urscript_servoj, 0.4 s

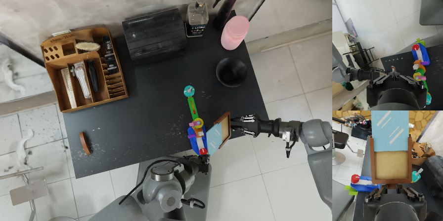R joints 56 32 -97 80 64 24 -67, 522 -141 178, 2 83 -55, 88 25 40, 26. L joints 70 67 -70 -115 -36 -26 28, 384 -44 322, 30 -54 -79, 2 83 -56, 4. Camera 421 114 1150, 12 1 -99, 14 -99 1
servoj([0.9739, 0.5602, -1.6976, 1.3938, 1.1148, 0.4244, -1.1727]) # right
rq_move(181) # right
servoj([1.2294, 1.1630, -1.2281, -2.0133, -0.6211, -0.4533, 0.4806]) # left
rq_move(244) # left

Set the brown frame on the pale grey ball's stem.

rq_move(222) # right
servoj([1.3137, 1.2164, -1.2318, -1.9952, -0.5785, -0.4035, 0.4112]) # left
rq_move(255) # left
